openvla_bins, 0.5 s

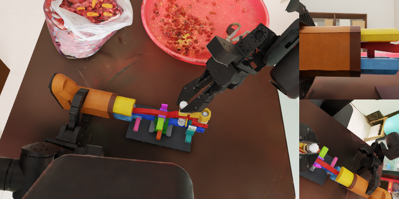R 94 17 673, -60 59 54, -35 -80 48, 20. L -199 -15 816, 22 -87 44, 0 45 89, 88. Camera 819, 0 -45 -89

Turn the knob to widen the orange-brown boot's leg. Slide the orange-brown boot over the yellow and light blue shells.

128 128 128 128 128 128 19 138 130 127 128 128 128 180
